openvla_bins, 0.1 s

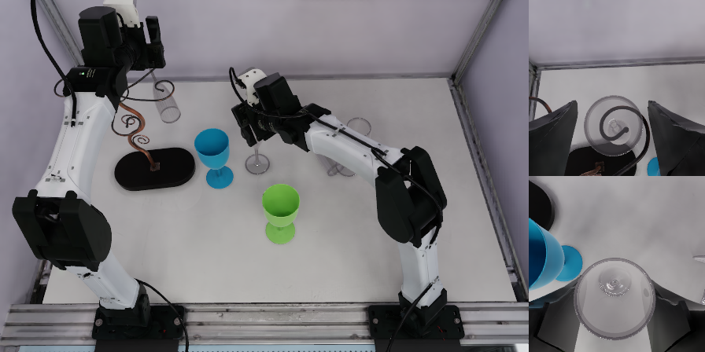R -26 -123 993, -49 -22 84, 77 -56 30, 53. L -262 -277 873, 6 -64 77, 100 3 -5, 70. Camera 958, -3 -51 -86

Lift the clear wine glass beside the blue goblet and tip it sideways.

128 128 128 128 128 128 121 128 127 124 128 128 128 195
